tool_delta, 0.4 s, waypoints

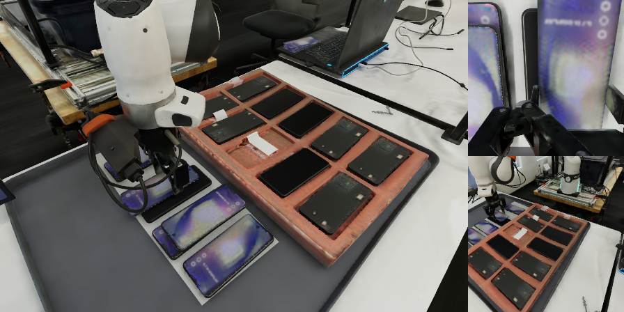R -131 431 372, 0 100 0, -66 0 75, 69. Camera 466, 1 69 72, 100 -2 0

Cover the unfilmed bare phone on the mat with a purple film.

R491494504500500500490
